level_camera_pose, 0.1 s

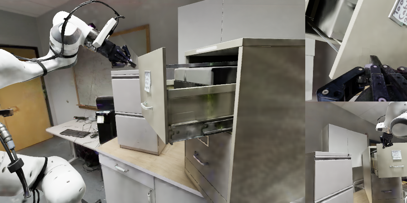R -90 -15 715, 81 57 17, -41 74 -52, 0. Camera 689, -1 22 98, 100 4 0
R478496429581557517459574448000

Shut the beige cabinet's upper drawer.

R485495431582555515458576450000
